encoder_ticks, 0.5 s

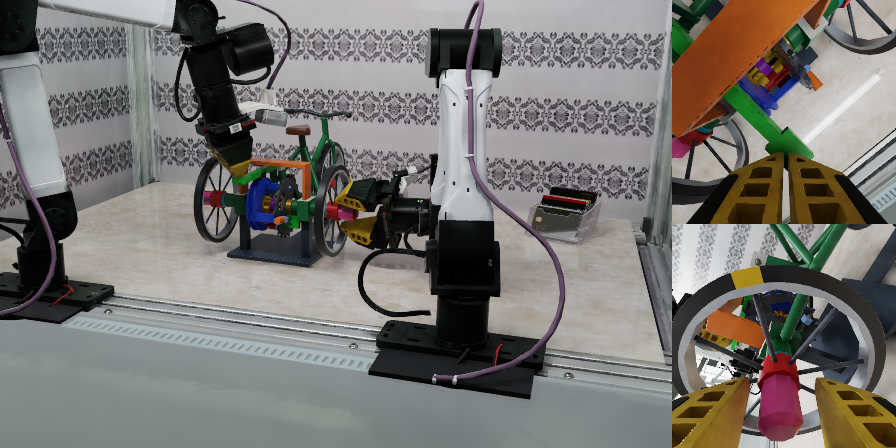R joints 14 118 27 83 -74 60, 272 -72 91, 4 100 -5, 40 -6 -91, 45. L joints -47 82 72 -64 0 -1, 208 87 162, 18 -18 -97, -71 -71 0, 0. Camera -865 -412 398, 92 29 -27, 30 -95 1
2212,3385,2359,2997,1207,2732,45,1513,2984,2869,1316,2049,2040,0

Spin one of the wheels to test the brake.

2213,3358,2362,2930,1207,1968,46,1508,2998,2866,1331,2047,2035,0
